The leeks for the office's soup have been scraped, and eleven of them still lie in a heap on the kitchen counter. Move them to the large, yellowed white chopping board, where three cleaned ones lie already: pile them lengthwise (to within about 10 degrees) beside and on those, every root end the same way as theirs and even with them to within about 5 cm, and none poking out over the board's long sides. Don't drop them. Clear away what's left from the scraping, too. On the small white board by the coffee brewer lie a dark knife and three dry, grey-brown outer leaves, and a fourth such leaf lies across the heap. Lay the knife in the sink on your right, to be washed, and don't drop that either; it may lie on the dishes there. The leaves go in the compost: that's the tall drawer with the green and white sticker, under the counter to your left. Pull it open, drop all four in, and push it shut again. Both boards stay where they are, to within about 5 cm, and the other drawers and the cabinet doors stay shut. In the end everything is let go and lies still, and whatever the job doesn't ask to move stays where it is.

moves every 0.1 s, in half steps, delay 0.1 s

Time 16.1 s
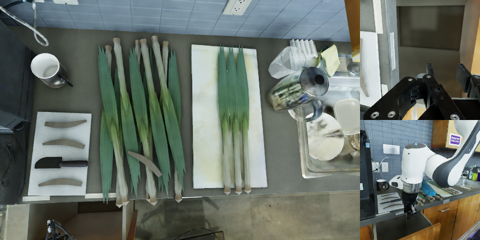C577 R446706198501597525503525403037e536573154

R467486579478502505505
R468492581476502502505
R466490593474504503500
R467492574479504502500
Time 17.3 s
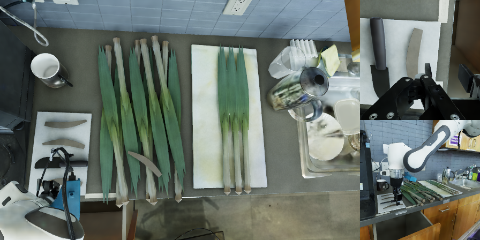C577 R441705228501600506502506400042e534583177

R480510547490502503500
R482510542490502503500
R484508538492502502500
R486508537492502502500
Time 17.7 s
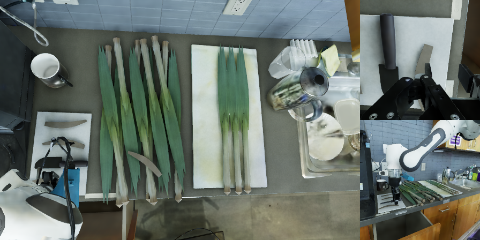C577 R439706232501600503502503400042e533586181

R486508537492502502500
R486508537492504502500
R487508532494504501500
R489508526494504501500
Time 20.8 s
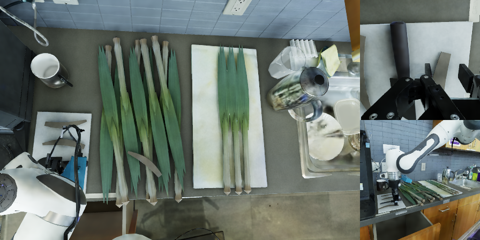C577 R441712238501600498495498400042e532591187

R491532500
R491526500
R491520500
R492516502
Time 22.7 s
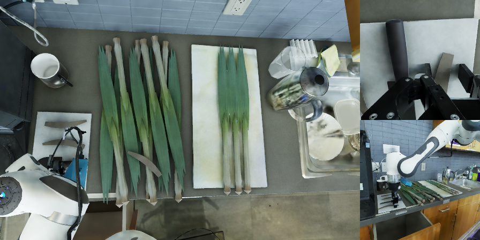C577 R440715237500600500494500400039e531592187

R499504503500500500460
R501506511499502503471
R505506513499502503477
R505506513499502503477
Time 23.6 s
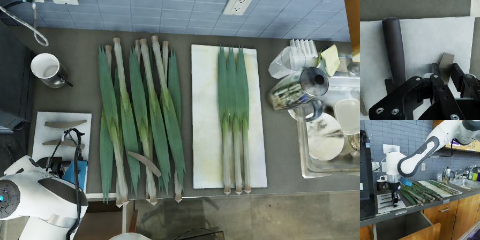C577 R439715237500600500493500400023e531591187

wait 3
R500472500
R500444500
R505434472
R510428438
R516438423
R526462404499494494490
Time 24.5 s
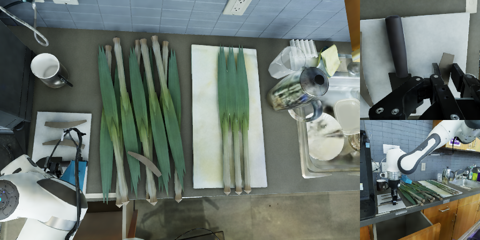C577 R438709234497600500492500400023e532588184

R533482396499496494490
R533492405
R531508406
R530516411
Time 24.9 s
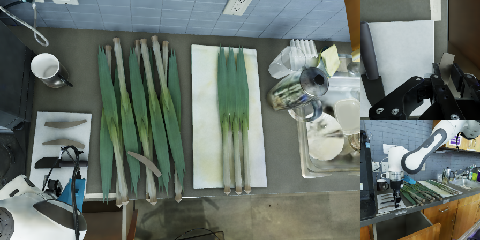C577 R441710222499600500494500400023e533584178

R528522417
R521512437
R516508446
R513502452
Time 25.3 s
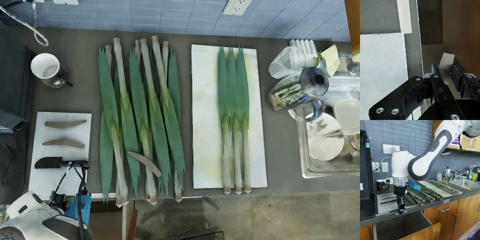C577 R444715213499600498493498400023e533582176

R512502455
R512500459
R511498465
R509496470
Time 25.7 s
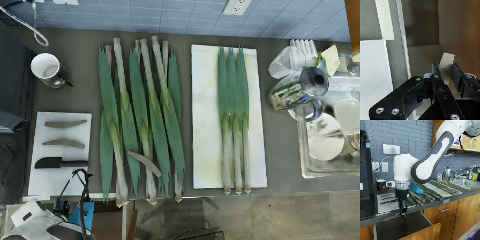C577 R444718208499600497492497400023e533582175

R509494475505498497490
R507494476505498497490
R508494477505498497490
R507494480505498497490
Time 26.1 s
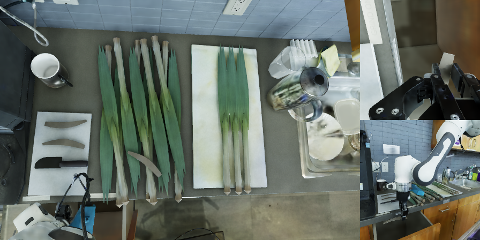C577 R445720206498600497492497400023e533582175

R508490485505498497490
R508488489507498496490
R505486493507498496490
R505484493507498496490
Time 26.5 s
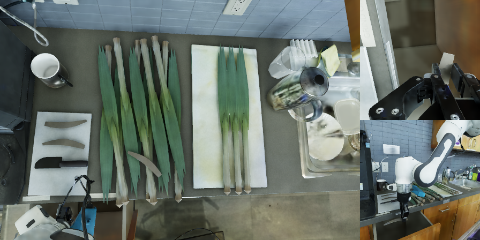C577 R445721205498600497492497400023e533582175

R505484493505498497490
R506484494505498497490
R506484494505498497490
R505488497
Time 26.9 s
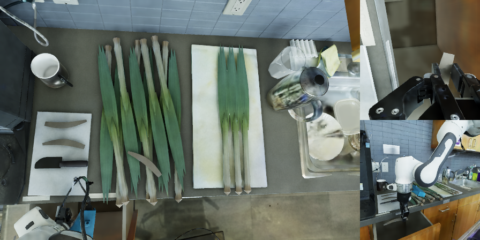C577 R445720204499600499493499400022e533581174

R505492497
R504498500
R504502500
R503504501
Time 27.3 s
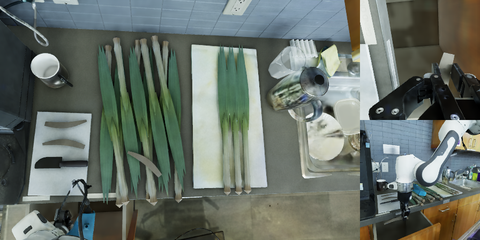C577 R446718204499600501493501400022e533580172

R503504501
hold
hold
hold
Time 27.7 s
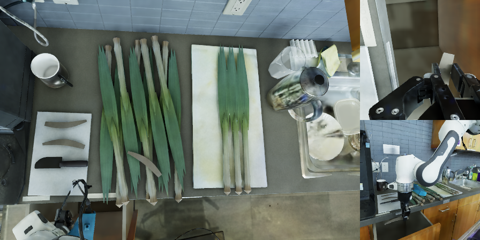C577 R446718204500600501493501400022e533580172

R496502502
R496502500
R496502500
R496502500497500499521
R496502500497500499521
R494502501498500501521
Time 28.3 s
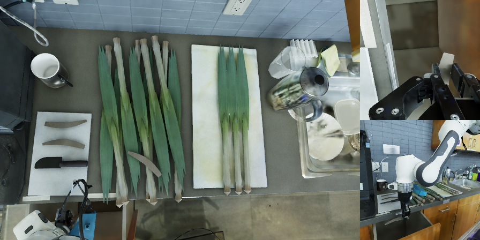C577 R447719204500600500493500400030e533580172

R494500501498500501513
R496500500
hold
hold
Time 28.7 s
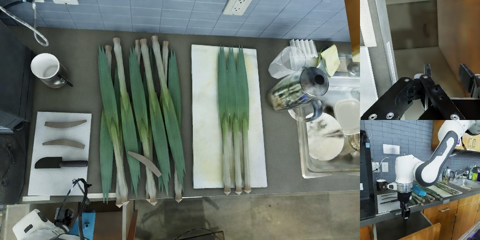C577 R446719204500600500493500400044e533581172

hold
hold
hold
hold
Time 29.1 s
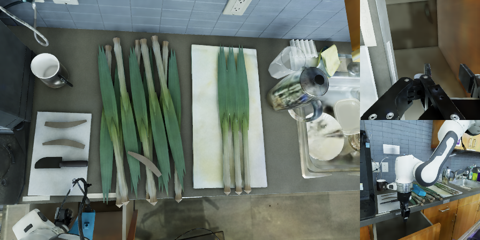C577 R446719204500600500493500400044e533581173

hold
R499474514
R496452531
R493424558
R494404578
R493416588
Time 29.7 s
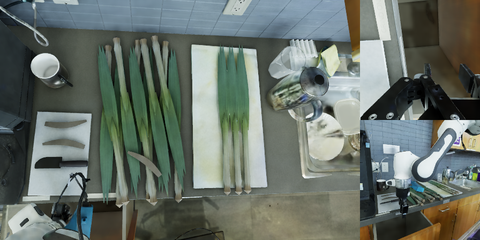C577 R445711211500600499493499400044e534580173

R494434590
R491460577
R490484578
R488502584
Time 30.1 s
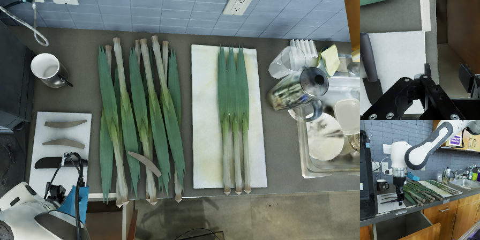C577 R444702224500600501493501400044e536580174

R484514593
R486518571
R483520575500500500500
R481520578
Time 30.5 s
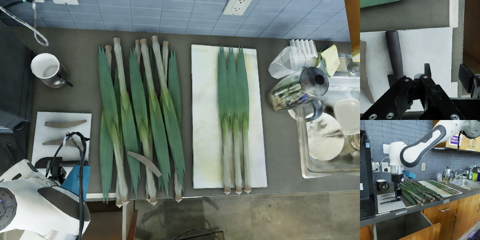C577 R443703236499600499492499400044e535585180

R481518592
R481516571
R482516576
R480518581
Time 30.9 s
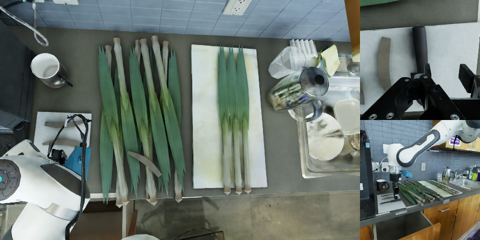C577 R442704247499600499491499400044e534590187

R479516588
R480516572
R480518565
R483518557501498497500
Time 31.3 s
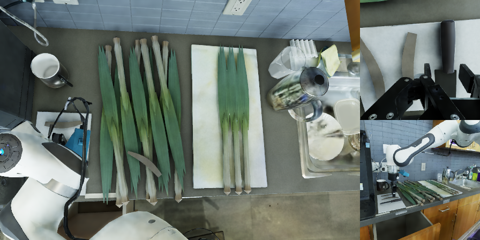C577 R441705258498600499491498400044e532595192

R483516552
R484514547
R486512542
R487512534504498495500
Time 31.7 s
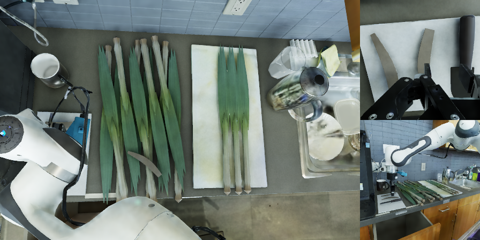C577 R440705264498600498490497401044e530600195

R489512531504498495500
R487512527505498497500
R489512526505498497500
R492510527504496495500
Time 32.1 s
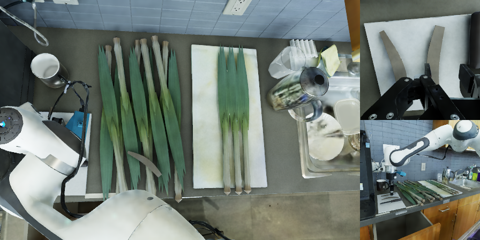C577 R439706267498600498490498401044e529602197

R493510522504496495500
R492510515504496495500
R492510511505498497500
R493508508505498497500
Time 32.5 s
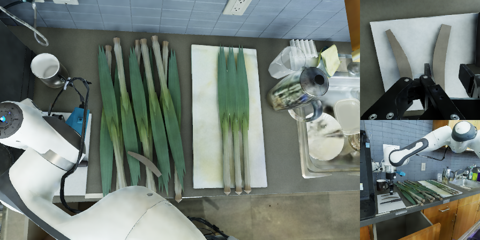C577 R439706269498600498490497401044e528604198

R495508507505498497500
R495508507505498497500
R494508506
R493506504
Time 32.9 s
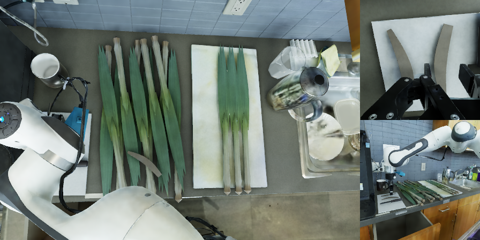C577 R439707269500600499491499400044e528604197

R496504505
R497502504
R500500504
hold
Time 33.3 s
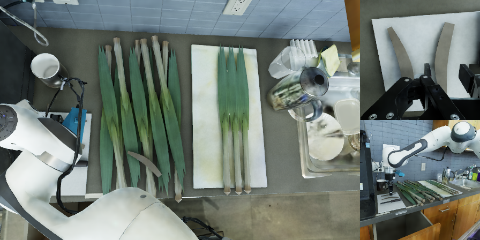C577 R439707270500600500491500400044e527605197

hold
hold
hold
hold
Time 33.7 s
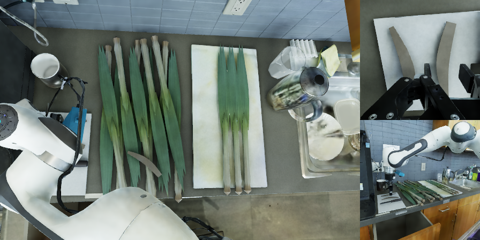C577 R438707270500600500491500400044e527605197

hold
R500514496
R498524496500498500500
R498532496
R497532495
R500524496
R500518496
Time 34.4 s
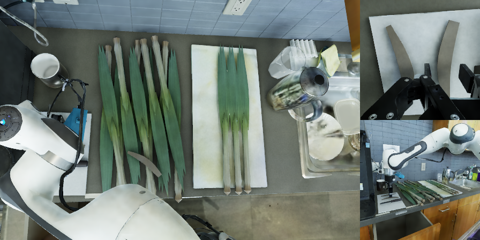C577 R438712270499600500492499400044e526607198

R501516497
R501516497
R503518496
R503516496
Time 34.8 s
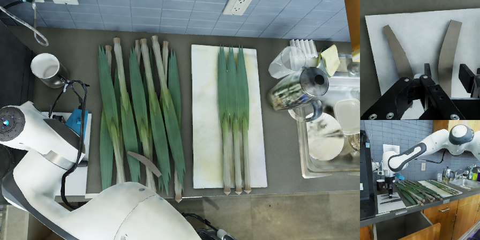C577 R438714270499600499492499400044e526608199

R503512496
R502506495
R502502495
R502500495
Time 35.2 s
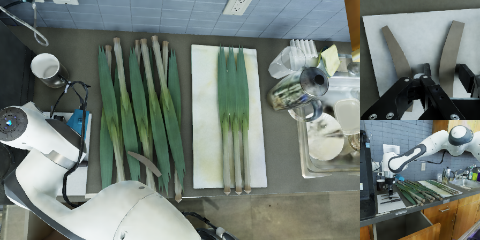C577 R438716270499600499492499400044e526609200

R503500496
R503500496
R503500496
R503498496
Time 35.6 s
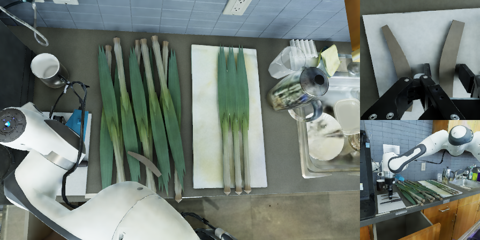C577 R438716270500600500492500400044e525608199

R503500496
R503500496
R503500496
R503500496
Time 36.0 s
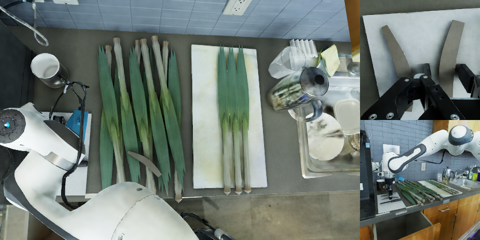C577 R438716270500600500492500400044e525608199

R503500496
R503500496
R503500496
hold
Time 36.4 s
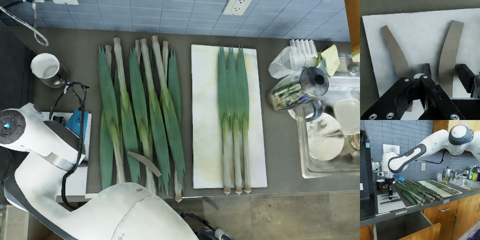C577 R438716270500600501492501400044e525608199

hold
R502500499497500499460
R502500499497500499460
R501500502497500499460
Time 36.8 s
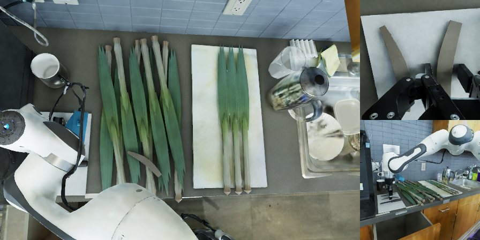C577 R437715269500600500492500400030e525608199

R503500505498500501470
R500500500500500500475
R500500500500500500475
R500500500500500500475
hold
R500472500
R500444500
R501436472
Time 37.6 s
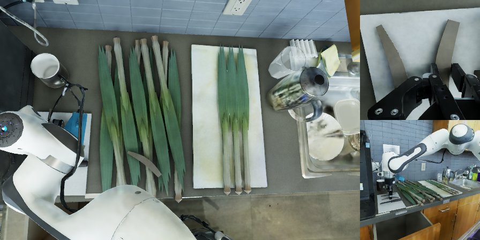C577 R437714268500600501492501400025e526606197

R503434442
R505442411
R505458425
R508468421
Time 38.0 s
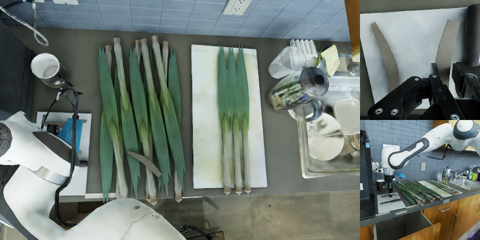C577 R437707260501600502493502400025e527600193

R508478418
R505482409496502505490
R503482430497500506490
R501482427
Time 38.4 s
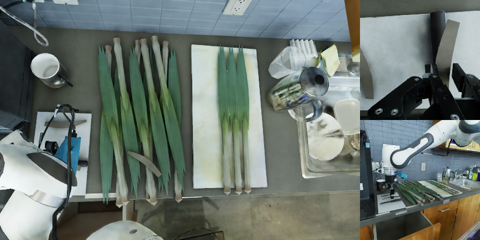C577 R438706248502600501493501400025e529593188

R501484422
R500486411
R498486428
R499488426
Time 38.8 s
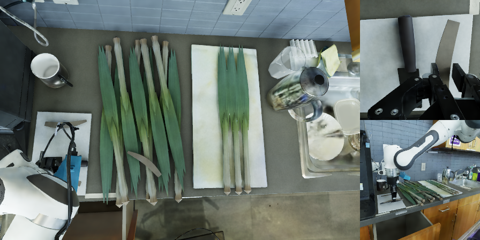C577 R439707236502600500493500400025e530588183

R497490422
R496494412
R494490433
R492498434
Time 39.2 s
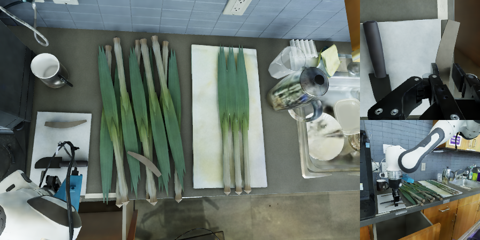C577 R440709225502600500493500400025e531585178

R490508435
R488518427
R484512441
R484510449
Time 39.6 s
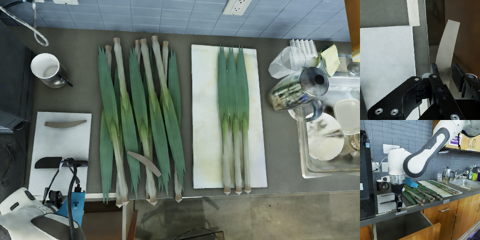C577 R441713215502600500492500400025e531583175

R481506460
R480506467
R480504472
R480500479
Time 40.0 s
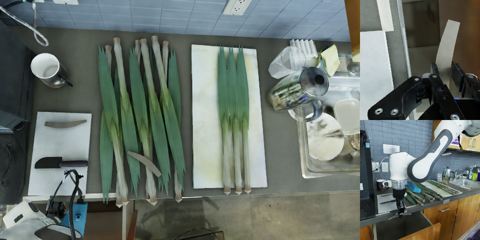C577 R442717208501600499492499400025e530582174

R478498485
R478496489
R477496492
R476496493
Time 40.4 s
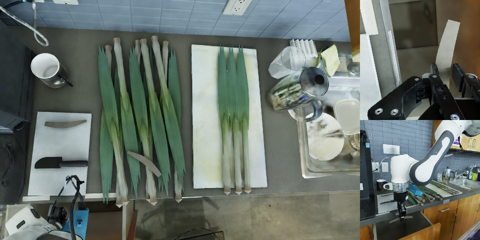C577 R442719205501600498491499400025e530582174

R476496493
R476494497
R476492502
R474488507
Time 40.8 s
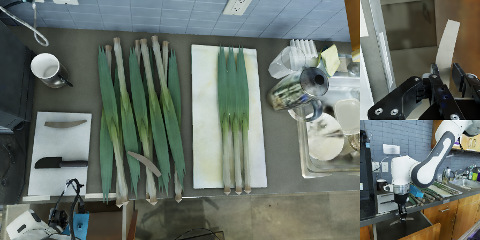C577 R442720203502600499491499400025e529582173

R475488509
R473486510
R478488510
R481490508
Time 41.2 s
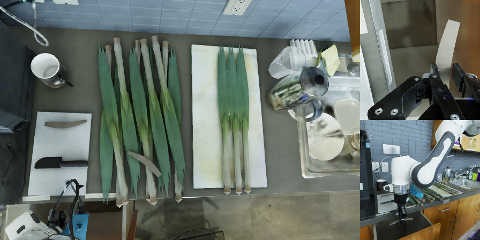C577 R441720203500600500492500400025e529582173

R487492505
R492496502
hold
hold
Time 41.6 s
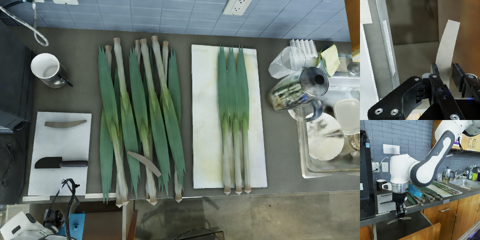C577 R439718204499600501493500400025e529582173

R502504499
R504504498
R504504498
R504504498
R502504499
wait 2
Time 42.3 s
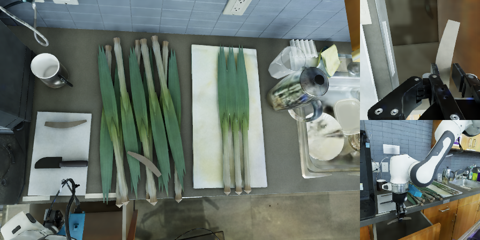C577 R439719204500600500493500400025e529583173

hold
hold
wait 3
R500500500499500498519
R500500500499500498519
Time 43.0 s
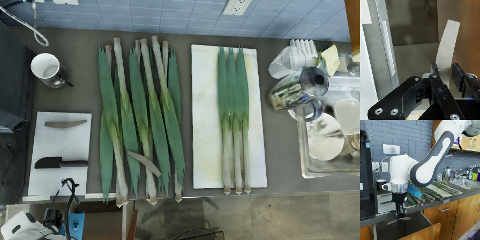C577 R439719204500600500493500400025e529583174

R499500498500500500519
R499500498500500500511
hold
hold
